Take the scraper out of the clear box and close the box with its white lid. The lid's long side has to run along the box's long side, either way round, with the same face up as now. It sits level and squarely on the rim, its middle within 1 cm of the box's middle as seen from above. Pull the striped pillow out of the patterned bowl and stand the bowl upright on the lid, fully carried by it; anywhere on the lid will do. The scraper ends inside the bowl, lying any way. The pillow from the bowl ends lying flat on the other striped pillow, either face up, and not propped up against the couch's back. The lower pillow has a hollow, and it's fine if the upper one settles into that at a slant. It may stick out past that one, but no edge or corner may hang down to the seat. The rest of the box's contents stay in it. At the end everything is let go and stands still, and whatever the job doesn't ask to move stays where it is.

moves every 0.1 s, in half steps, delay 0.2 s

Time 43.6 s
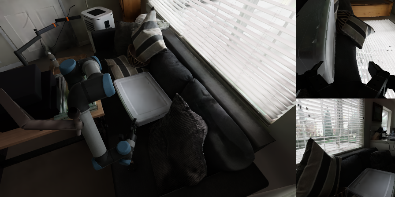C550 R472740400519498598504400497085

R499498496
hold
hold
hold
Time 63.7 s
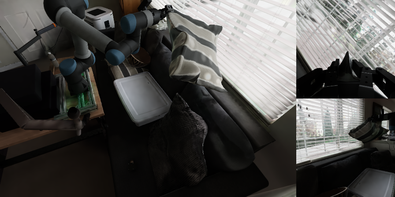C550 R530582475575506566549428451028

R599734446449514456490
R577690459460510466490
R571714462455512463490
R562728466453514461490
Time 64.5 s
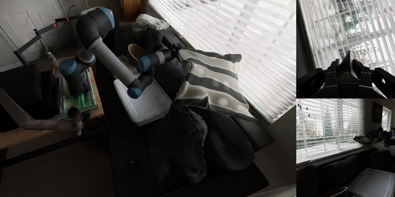C550 R551633462583503556516403481028

R510674492463512473490
R505654495468510476490
R502620500475508481490
R500580502483504487490
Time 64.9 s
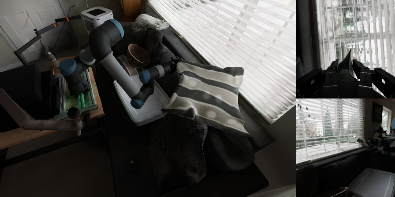C550 R553654460586501551504400496028

R501550504490502492490
R501528504495500497490
R503516503
R503510503
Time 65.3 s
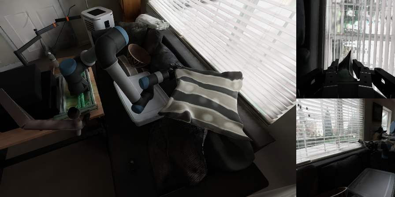C550 R553665460587500549497400504028

R503506503
R503506503
R501504504
R501502504
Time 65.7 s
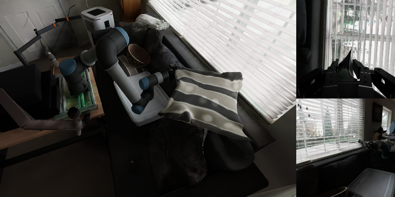C550 R553666460587500549497400505028

hold
hold
hold
hold
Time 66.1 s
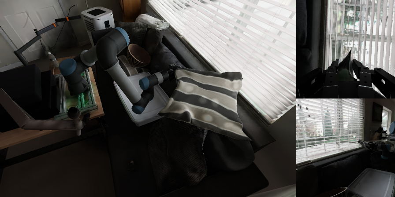C550 R553667460587500550497400505028

hold
R500528498497498495490
R497584497491492488490
R495614497488490482490
R495602497488490484490
R495574495492494490490
R495544495494496493490
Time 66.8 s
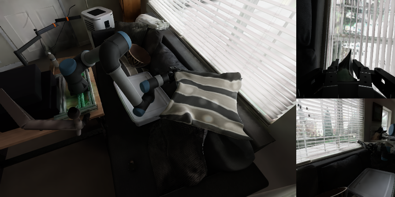C550 R553674461586498552493400507028

R497522495
R499512494
R499506496
R499504496
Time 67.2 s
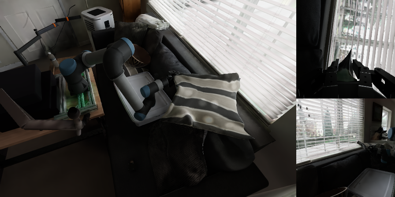C550 R553681461584496554489401510028

R499502496
hold
hold
R500500498502500502540
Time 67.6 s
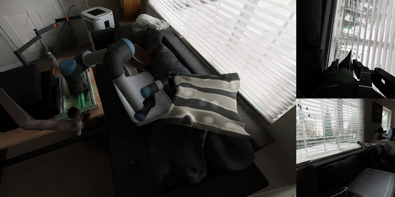C550 R552681460584496554489401510028

R500500500502500502540
R500500500502500502540
R500500502500500502540
R500500502500500500540
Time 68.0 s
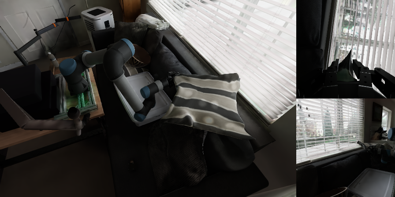C550 R552681460584496554489401510029

R500500502500500500540
R500498502500500500526
R500498502500500500517
R500498502500500500516
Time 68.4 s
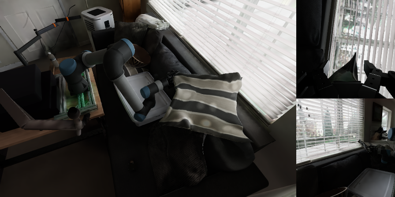C550 R552681460584496554489401509069

R500498502500500500507
hold
hold
hold
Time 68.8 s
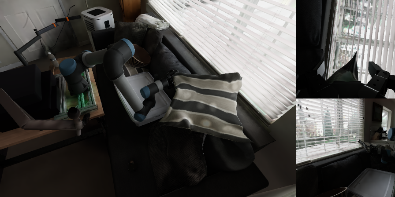C550 R553681460584496554490401509085

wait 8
R500498510503498503500
R500490539514494515500
R498480584530488536500
R491468637548480559500
R476460690565474582500
R453456733576472604500
R424458769582470621500
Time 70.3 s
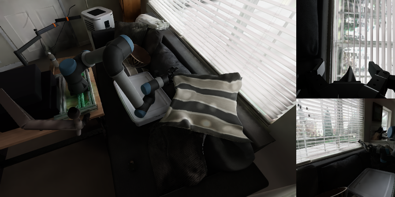C550 R552679469582501557502400499085

R430468714563478599500
R406474723560478606500
R383480722557480610500
R359486727554482617500
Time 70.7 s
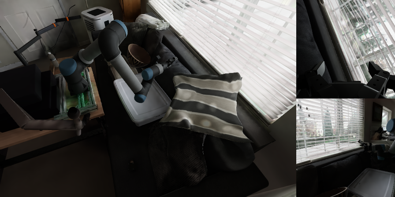C550 R546674497571515569545415472085

R381490678541486593500
R376494662536488588500
R384498636527492576500
R403500607522494563500
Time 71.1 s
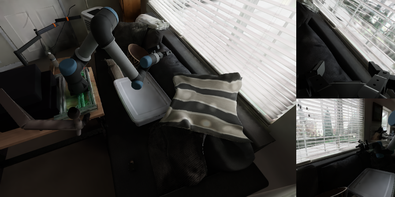C550 R532672522556527578578450462085

R428500575514496544500
R455502545508498527500
R476502524503498514500
R488502511502498508500
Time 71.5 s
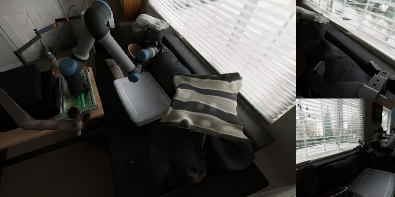C550 R521672535545533583589477461085

R495502505
hold
hold
hold
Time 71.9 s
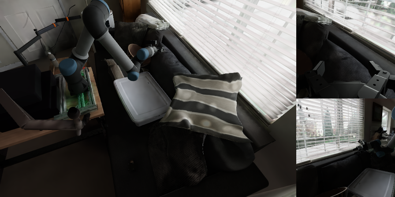C550 R518672537543534583590481461085

R501502504
R503508516498500502500
R508518537496498509500
R510534563491496516500
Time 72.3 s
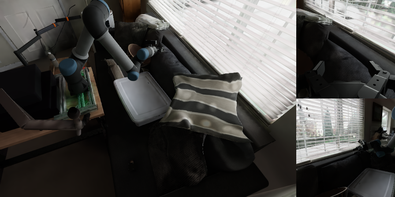C550 R518672538543534584590482461085

R509550590485494524500
R506566620480492531500
R497580644473490537500
R481592668468486540500
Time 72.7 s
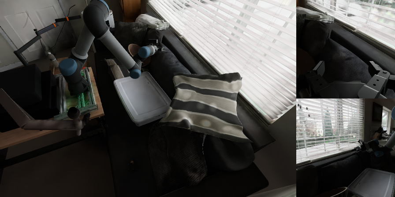C550 R519675545539539583592486463085

R463600686460484543500
R439606700455480545500
R414608707449476546500
R386608707442472543500
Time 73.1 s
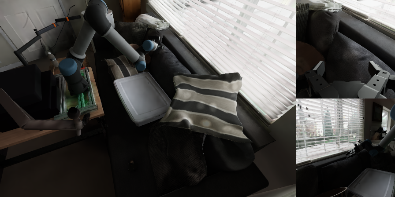C550 R517684564527555579595497469085

R403584656454478533500
R383580650452476531500
R366574644447474528500
R339574646440468527500
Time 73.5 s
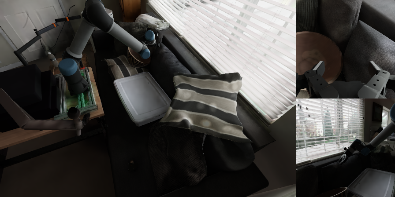C550 R504697589507575566597509480085

R316568643434464527500
R301560630433462523500
R297548612432460519500
R301536593436460514500
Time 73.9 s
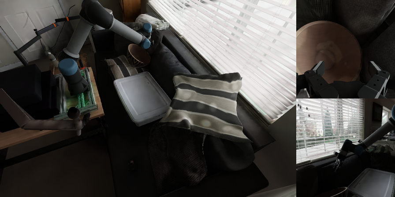C550 R488704605492587549598516488085

R313524574441462511500
R332516555446464508500
R355510540454468506500
R383506528464474502500
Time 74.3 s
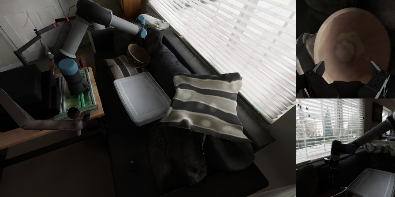C550 R464708617479595522598521500085

R416504518474482502500
R447504512482488500500
R473506506490494500500
R488506503494496499500
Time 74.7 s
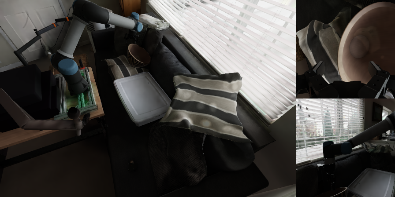C550 R449708621476597504597524507085

R496508501
R500508500
R502508502
R502508502
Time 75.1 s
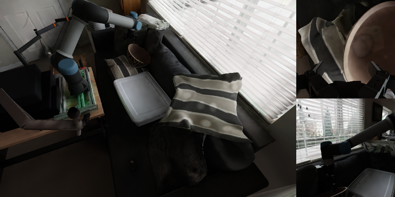C550 R446708622476597500597524509085

R502506502
R502504500
hold
hold
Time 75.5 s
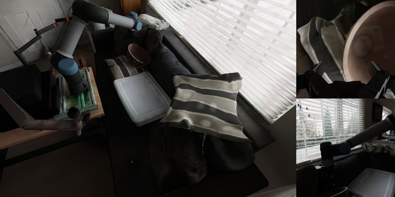C550 R446709622476597500597524509085

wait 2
R490536500
R471606498500498500500
R458642497500496500500
R462628496
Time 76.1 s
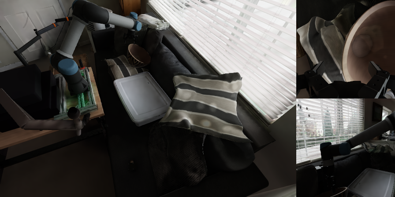C550 R446710622477597500597523509085

R471592496
R481554496
R489528498
R492514500
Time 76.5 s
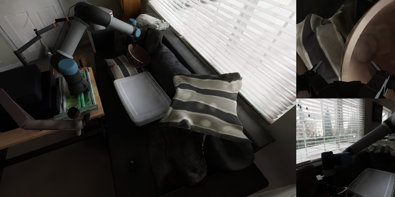C550 R442725621477597499597523510085

R494508499
R496504499
hold
hold
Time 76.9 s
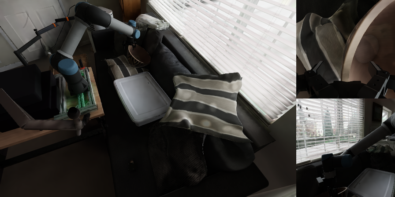C550 R441727621477597499597523511085

hold
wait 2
R500498500500500500460
R500498500500500500460
R500498500500500500460
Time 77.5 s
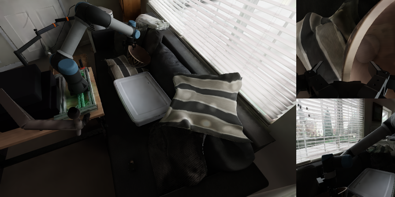C550 R441727621477597499597523511085

hold
R502498502500500500460
R502498502500500500460
R502498502500500500460
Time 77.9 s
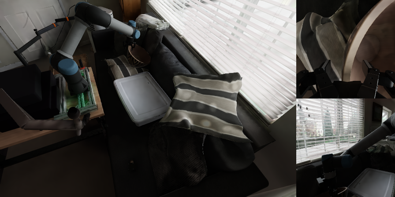C550 R441727621476597499597524511055

R502498502502500500460
R502500502502500500460
R500500502502500500472
R500500500500500500486
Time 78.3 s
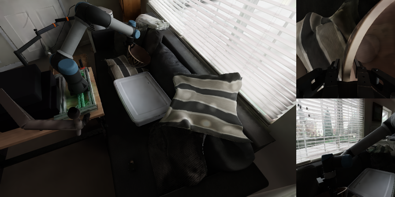C550 R441727621476597499597524511021

R502500500500500500487
R502500500500500500487
R502500500500500500487
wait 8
R503466503500498492490
R508382508498498472490
R511270512498496445490
R508280510499496447490
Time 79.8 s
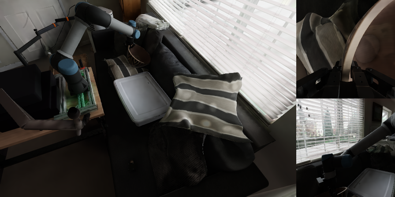C550 R441726621477597499597523511013

R501202506501498430490
R496266501503500446490
R488232492505502439490
R488296492505502456490
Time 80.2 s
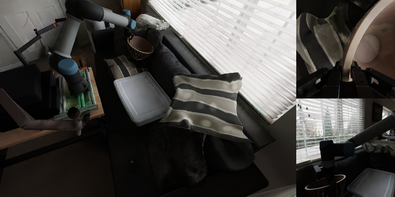C550 R443701622498600498599502512013

R485314489506502460490
R488368490504502472490
R488412492502500483490
R491446496502500489490
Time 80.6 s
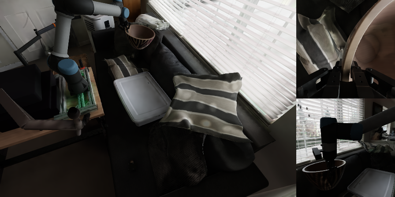C550 R442676622518598499598482511013

R491468498501500494490
R494480499
R494486499
R496490499
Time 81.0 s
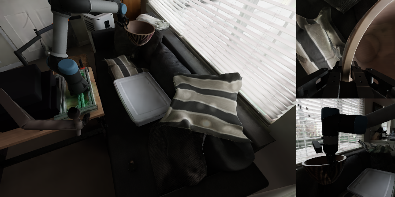C550 R442668621523597500597477511013

R496492501
R498496500
hold
hold
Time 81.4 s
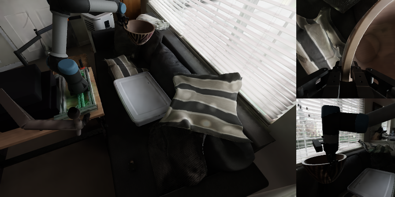C550 R441667621524597500596476511013

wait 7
R525514472498510502490
R581540400495536503490
R644576298487572507490
R633568311489568505490
R660588230483594506490
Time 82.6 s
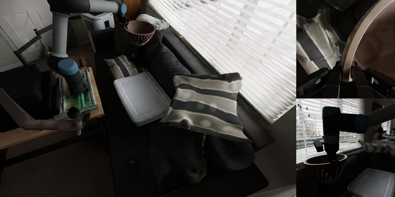C550 R444669617524597498597477506013

R617566286486574503490
R621578228482590504490
R585556291486568503490
R577562264484576503490
